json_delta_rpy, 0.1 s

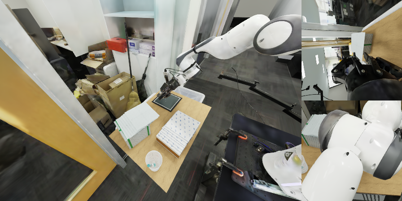R 678 -66 242, 29 89 -35, -11 -33 -94, 39. Camera 389 406 753, 44 -56 -70, -81 -58 -5

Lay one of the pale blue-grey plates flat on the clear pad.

{"arm": {"position": {"x": 2.2, "y": 8.0, "z": -10.2}}}
